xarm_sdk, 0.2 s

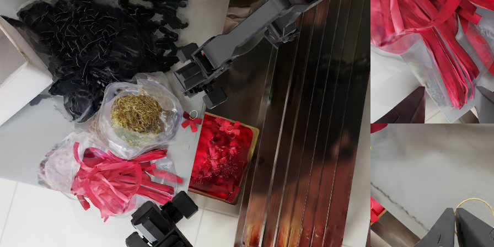R 209 -163 60, 17 15 -97, 68 -73 1, 1. L 228 216 189, 32 -24 -92, -59 -81 1, 31. Camera 182 84 1322, 2 -10 -99, -97 -23 0
right.set_servo_cartesian([208.5, -162.9, 60.1, 179.7, -13.2, 43.3])
right.set_gripper_position(5)
left.set_servo_cartesian([227.7, 215.5, 188.6, 179.7, -23.3, -35.7])
left.set_gripper_position(307)

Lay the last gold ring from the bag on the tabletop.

right.set_servo_cartesian([208.1, -163.2, 49.2, 179.6, -13.0, 43.4])
right.set_gripper_position(0)
left.set_servo_cartesian([227.8, 215.6, 188.7, 179.7, -23.3, -35.7])
left.set_gripper_position(308)
